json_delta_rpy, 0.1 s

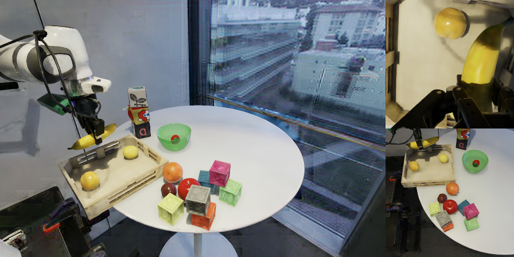R 343 170 152, 0 0 -100, -16 99 0, 34. Camera 182 -487 510, 60 63 -48, 72 -69 -1

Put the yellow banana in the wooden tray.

{"arm": {"position": {"x": 0.2, "y": 2.3, "z": -13.4}, "rotation": {"roll": 0.0, "pitch": -0.3, "yaw": 0.0}, "grip": 0.00}}
